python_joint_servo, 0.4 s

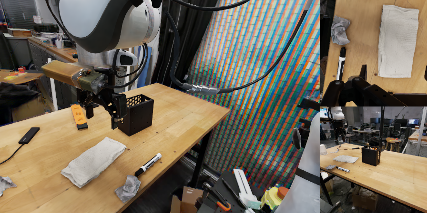R joints 13 -4 3 -133 0 130 89, 485 142 162, 2 1 -100, 96 28 2, 87. Camera 118 341 428, 57 -69 -45, -74 -67 10
arm.servo_j([0.226, -0.069, 0.056, -2.313, 0.004, 2.266, 1.547])
arm.gripper.move(0.087)

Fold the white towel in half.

arm.servo_j([0.225, -0.066, 0.056, -2.301, -0.001, 2.229, 1.557])
